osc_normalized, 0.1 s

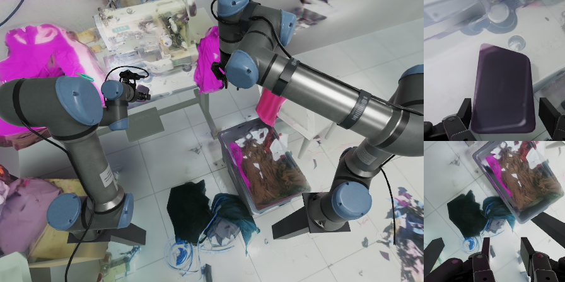R 377 -90 359, -3 -8 -100, -26 -96 9, 35. L 588 328 26, 52 -9 -85, -17 -98 0, 73. Camera -173 7 1049, 44 -2 -90, -4 -100 1

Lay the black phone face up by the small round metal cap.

[0.000, 0.000, 0.000, 0.000, 0.000, 0.000, 0.21, 0.003, -0.001, -0.010, 0.000, 0.000, 0.000, 0.26]
